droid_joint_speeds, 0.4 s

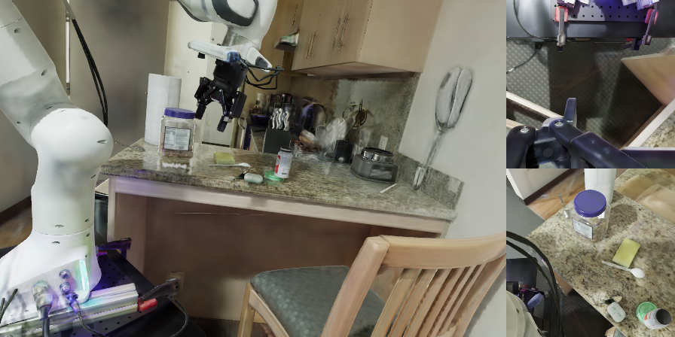R joints 0 -33 -13 -134 -2 87 -11, 301 -73 196, -24 14 -96, 3 99 13, 87. Camera -219 -652 319, 75 60 -27, 65 -74 16

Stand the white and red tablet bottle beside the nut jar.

[-0.01, 0.27, 0.01, 0.16, 0.09, 0.23, 0.30, 0.00]
